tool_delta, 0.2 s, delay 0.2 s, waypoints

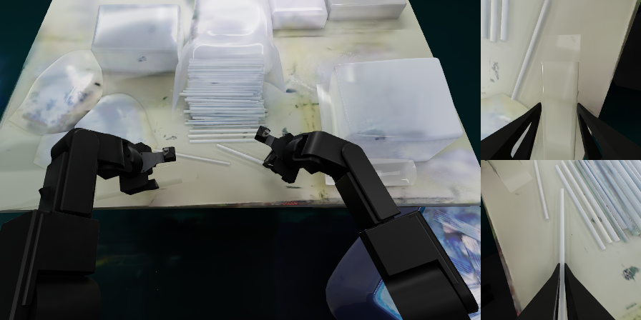R 80 639 295, -51 84 21, 40 1 92, 6. L -208 645 260, 24 96 13, 23 7 -97, 55. Camera 1280, 1 90 43, 100 -2 0

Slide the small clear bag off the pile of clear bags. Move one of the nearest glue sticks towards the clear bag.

R522435498521503468494 L460519490499500500489
